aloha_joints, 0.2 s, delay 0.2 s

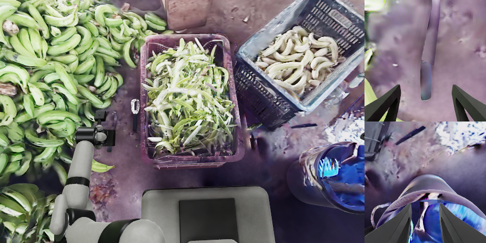R joints -90 65 -110 -58 116 50 -5, 341 -527 332, 17 -7 -98, -38 -93 0, 32. L joints -10 47 -12 -83 41 60 -6, 415 416 71, 21 1 -98, -1 -100 -1, 60. Camera 177 114 1032, 31 -3 -95, -2 -100 3
[-0.170, 0.823, -0.213, -1.442, 0.722, 1.055, -0.107, 0.67, -1.572, 1.133, -1.921, -1.005, 2.019, 0.870, -0.085, 0.36]

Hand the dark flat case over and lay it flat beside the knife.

[-0.170, 0.823, -0.213, -1.442, 0.722, 1.055, -0.107, 0.67, -1.542, 1.128, -1.923, -1.010, 2.041, 0.838, -0.069, 0.35]
